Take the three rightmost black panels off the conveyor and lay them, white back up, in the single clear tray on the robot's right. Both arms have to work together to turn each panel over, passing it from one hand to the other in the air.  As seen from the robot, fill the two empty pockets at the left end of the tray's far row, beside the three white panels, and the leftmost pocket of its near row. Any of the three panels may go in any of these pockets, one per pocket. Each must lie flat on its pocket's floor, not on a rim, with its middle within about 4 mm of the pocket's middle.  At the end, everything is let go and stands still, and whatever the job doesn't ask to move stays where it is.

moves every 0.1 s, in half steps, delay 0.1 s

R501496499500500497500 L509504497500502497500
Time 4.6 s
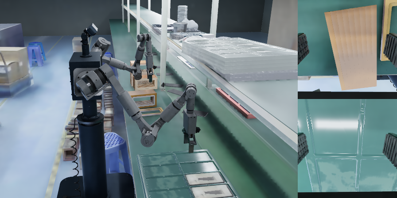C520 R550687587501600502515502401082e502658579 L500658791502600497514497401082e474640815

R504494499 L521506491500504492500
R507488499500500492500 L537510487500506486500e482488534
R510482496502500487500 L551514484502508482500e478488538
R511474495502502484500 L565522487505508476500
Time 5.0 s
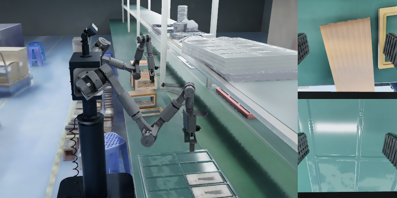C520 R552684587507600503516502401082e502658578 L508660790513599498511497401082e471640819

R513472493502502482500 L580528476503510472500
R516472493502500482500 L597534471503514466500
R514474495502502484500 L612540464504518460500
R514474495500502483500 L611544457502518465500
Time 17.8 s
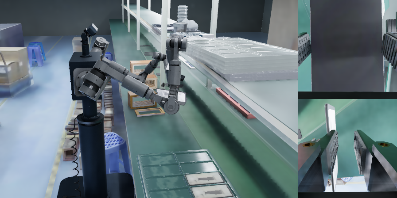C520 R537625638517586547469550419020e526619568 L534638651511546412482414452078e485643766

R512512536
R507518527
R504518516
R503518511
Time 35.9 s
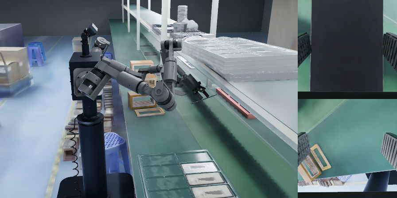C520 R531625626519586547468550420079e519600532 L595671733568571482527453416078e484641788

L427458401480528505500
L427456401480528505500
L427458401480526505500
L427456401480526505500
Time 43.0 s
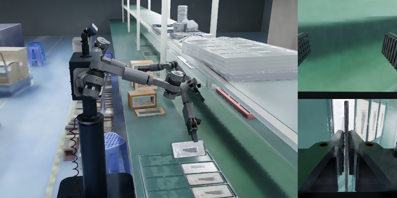C520 R561680595514562423509422438004e525610593 L593675728559570459480464409079e483638798

R532524527491504503496 L498514630514498497500
R515514519 L498514624514498497500
R508506509 L499514629514496497500
L497516636514496497500
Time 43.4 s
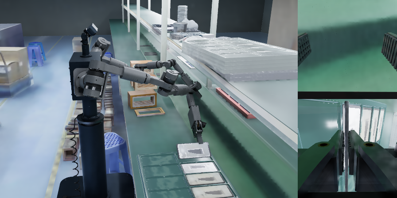C520 R568685601512558420509419442004e520612611 L592678755561572468481474405079e477637811

L496516637514498497500
L496516637514498497500
L493514634514496497500
L490516634513496499500
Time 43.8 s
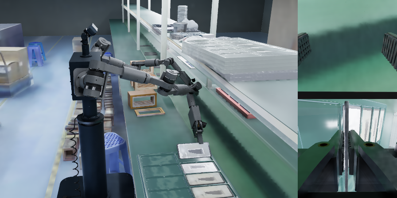C520 R568685601512558419509419443004e520612611 L591681783563574476481485403079e470635822

L478514624511498500500
L467512615508498500500
L450512612507498502500e445502547
L437512616507498504500e437500550
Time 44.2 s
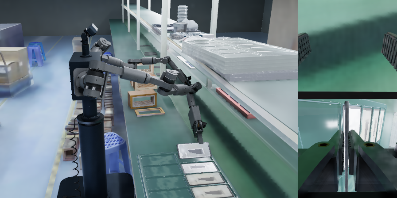C520 R568685601512558420509419442004e520612611 L586683808564575483482493402079e461633832

L431510616506498503500
L430510615506498503500
L427512615507498504500
L430510615506498503500
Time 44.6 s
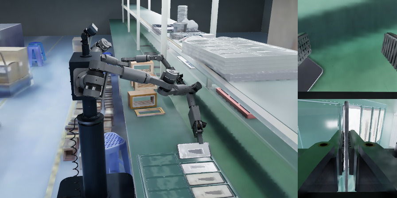C520 R568685601512558420509419442004e520612611 L570686835562578487483497402079e447631843

L440510599506498503500
L449510582
L466506555
L477504536501498501500
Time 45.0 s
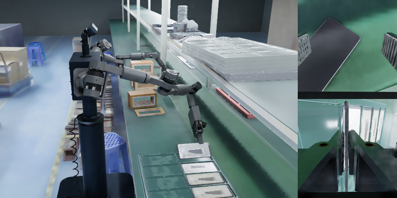C520 R568685601512558419509419442004e520612611 L560687850561579489483500401079e438628848

L487502518
L496500507
hold
hold
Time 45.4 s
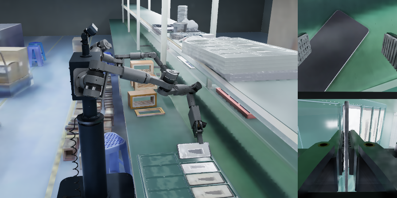C520 R568685601512558419509419442004e520612611 L558688854561579490484500401079e436628849

R499508499 L500502506500492500500
R499514499 L501504513500484500500
R500520497 L501510527501470501500
R500524497 L501514538501456501500
R497520497 L501516544500448500500
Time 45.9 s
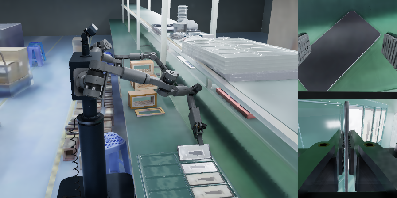C520 R568688600512558419508419443004e519613612 L559688859561579502503500400079e436628849

R499512499 L502518548500442500500
R500506500497500500517 L502520551501438501500
R500502500497500500517 L506518550500436500500
R499502501500500500516 L506516547500438500500
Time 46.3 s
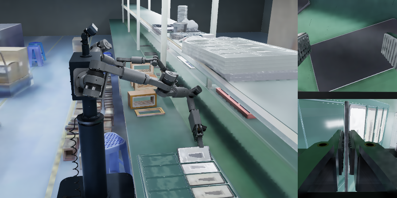C520 R568690600512557419508418443011e518614613 L558692871554579530548500412079e441633845

R500500500503500500505 L506514544500440500500
R499504501507500502500 L508512540500446500500
R500508500513500502500 L508512537500450500500
R501512501518500502500 L507508524500466500500
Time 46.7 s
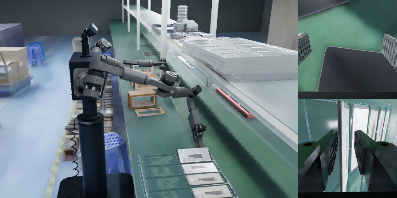C520 R568691601512560421509420440020e519614611 L558695882535579550581500442079e455636835

R501514499523500503500 L507502510500480500500
R500514500523500503500 L501502507500490500500
R500512500520500503500
R499512504518500502500
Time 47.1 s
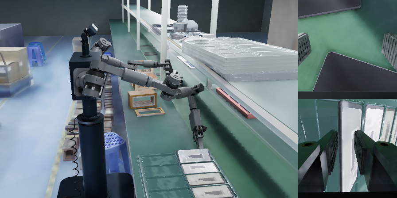C520 R568694601510572431511431429020e523614598 L559696884528579555589500454079e463635830

R499512504518502502500
R498506510510500502500
R498502516
R494498520
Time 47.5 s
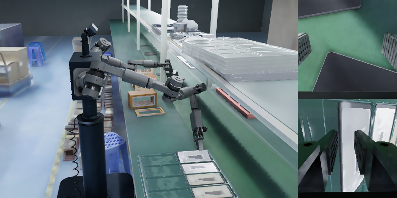C520 R568696603509578439511438422020e525614592 L559696884528579555589500454079e463635830

R493494518
R481466507497500500540
R469442494493500498540
R464438477494496494540e509500452
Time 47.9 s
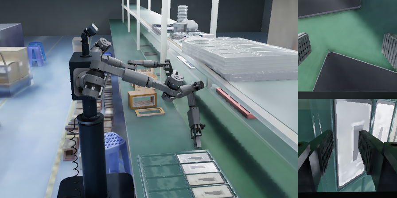C520 R564691605509577437512436424040e525614592 L559696884528579555589500454079e463635830

R460444464497494491530e510506429
R450464437510486485518
R442478417522478476510
R449478430540488487500
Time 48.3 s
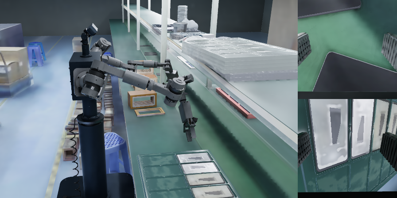C520 R553681594525579444511440421079e525612569 L559696884528579555589500454079e463635830

R460470458557494501500
R469462468563500508500
R471460470565502510500
R481466471551504507500e421452349
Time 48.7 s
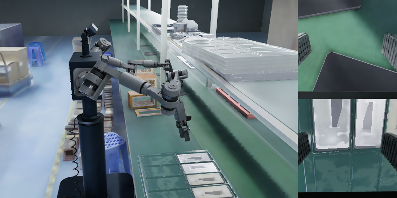C520 R546675590522596482515478404079e519606537 L559696884528579555589500454079e463635830

R484478471534504506500e429456391
R489492483515502505500
R495498486
R496500499
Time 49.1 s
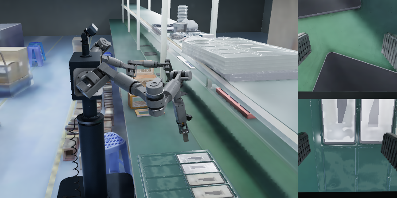C520 R544671586519598502514499401079e507598516 L559696884528579555589500454079e463635830

R496500499
R496500499
R496500499
hold
hold
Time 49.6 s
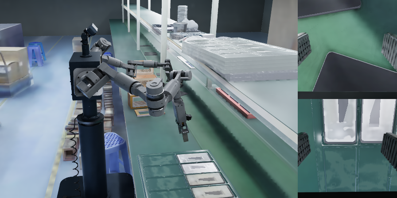C520 R544671587519598502514500401079e507598516 L559696884528579555589500454079e463635830

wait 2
L500508500
L500518500
L497530500
L496536501
L497528497
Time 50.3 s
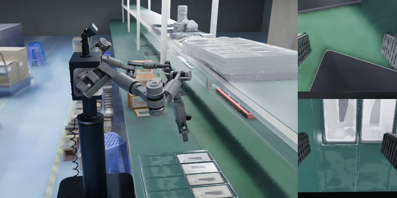C520 R544671587519598502514500401079e507598516 L559700884529579555588500453079e463637829

L499518496
L502510487
L499504479
L502502473500496500500
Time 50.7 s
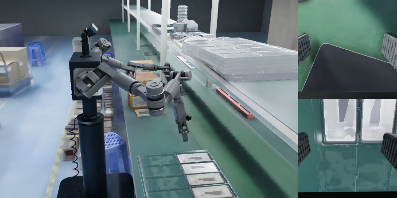C520 R544671587519598502514500401079e507598516 L559704882528579555589500453079e463638827

L503502472500494500500
L508500465500494500500
L508502465500494500500
L509500463500494500500
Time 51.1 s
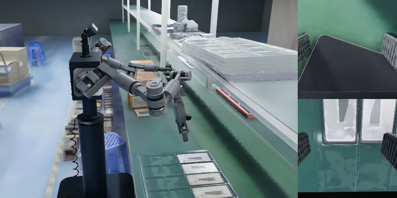C520 R544671587519598502514500401079e507598516 L559704877525579556591501458079e465639825

L508500465499492499500
L509500466499492499500
L508500468500494500500
L508500465500494500500
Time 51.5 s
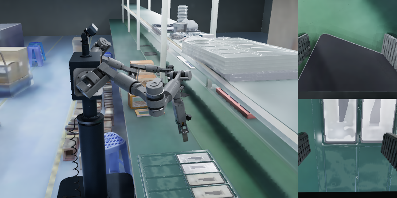C520 R544671587519598502514500401079e507598516 L560704870522579558593501463079e468640820

L508500465500492500500
L509500463500492500500
L509500463500494500500
L508500465500494500500
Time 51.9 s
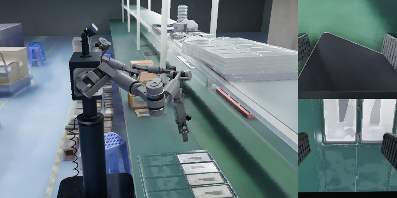C520 R544671587519598502514500401079e507598516 L561704863519579559595501469079e473640815

L509500466500492500500
L509500466499492499500
L508500465500494500500
L508500465500494500500
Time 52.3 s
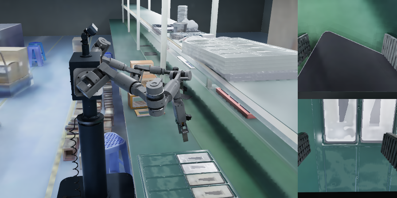C520 R544671587519598502514500401079e507598516 L563704857515579560597500475079e477640809

L508500465500494500500
L508500465500494500500
L508500465500494500500
L508500465500492500500
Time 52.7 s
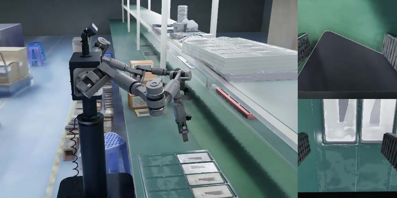C520 R544671587519598502514500401079e507598516 L564704850512578561598500480079e481639803

L508500465500492500500
L509500463500494500500
L508500465500494500500
L505500470500494500500
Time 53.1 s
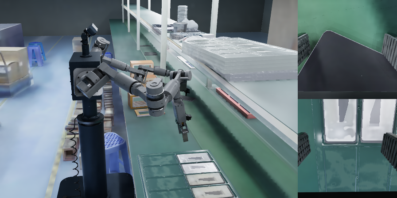C520 R544671587519598502514500401079e507598516 L565704843509578562599500486079e485637796

L505498479
L503486492
L500474500
L500470500497514500500
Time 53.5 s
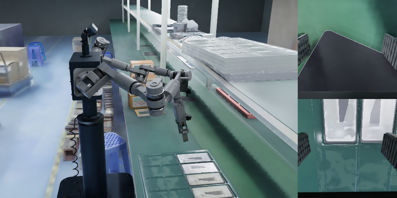C520 R544671587519598502514500401079e507598516 L566703839508578562599501487080e486636793

L501470499497530503500
L501478496497548503500
L502486490496562501500
L497492491494566503500
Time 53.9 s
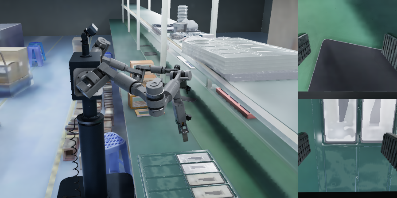C520 R544671587519598502514500401079e507598516 L568696836527580553588501453080e476640809

L496492490496566504500
L497488491496566504500
L497488491496566504500
L497488491497566500500
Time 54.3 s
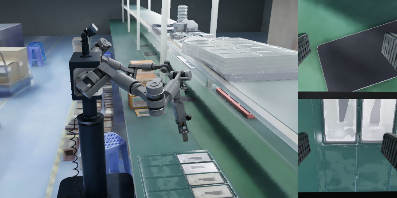C520 R544671587519598502514500401079e507598516 L568694833545583533558502418080e463641825

L499486490497566500500
L497488491499566499500
L500486492499564493500
L497492500499534496500
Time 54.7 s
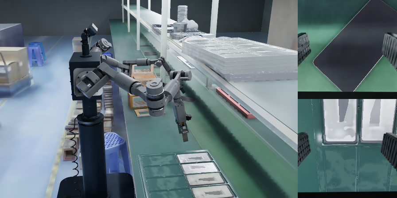C520 R544671587519598502514500401079e507598516 L569691829556583505508500400080e452636837

L497498506
hold
hold
hold
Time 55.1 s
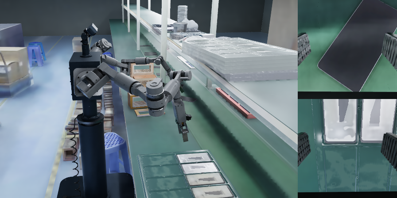C520 R544671587519598502514500401079e507598516 L568691830557582500500499400080e449634840

hold
L502494493500530497500
L502488484500560494500
L500484489497564494500
L503482486497564494500
L506482492497550494500
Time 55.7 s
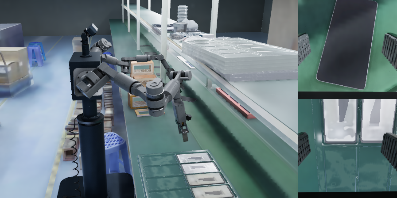C520 R544671587519598502514500401079e507598516 L567690826552581472452500412080e452630841

L507484490499536496500
L504492493499518499500
L504496499
hold
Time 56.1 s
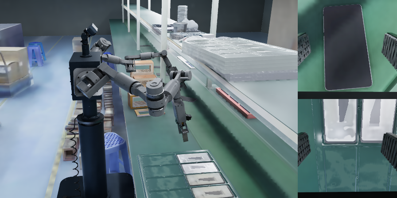C520 R544671587519598502514500401079e507598516 L568687825548579463439500421080e458628839

hold
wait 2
L507510493503496506500
L513522488505494511500
L523534478510494519500
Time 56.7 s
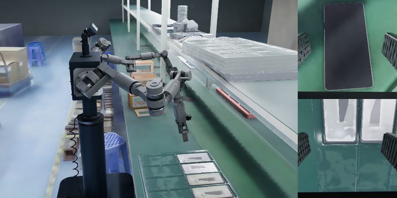C520 R544671587519598502514500401079e507598516 L569689824547581465440499420080e461627837

L529546472514492526500
L529536472511494520500
L523522478507496513500
L512512489504498507500
